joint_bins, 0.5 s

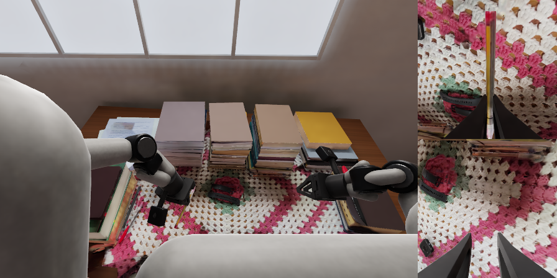R joints 28 39 26 -139 68 81 1, 377 -223 128, 36 45 -82, 17 -89 -42, 26. L joints -45 53 -74 -101 -89 -47 -14, 360 127 88, -3 -31 -95, 38 88 -30, 5. Torso joints 720. Base. Camera 61 61 672, 69 0 -72, 0 -100 0

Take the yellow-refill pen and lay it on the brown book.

112 123 90 138 169 136 160 80 139 128 136 124 172 155 119 0 128 128 128 128
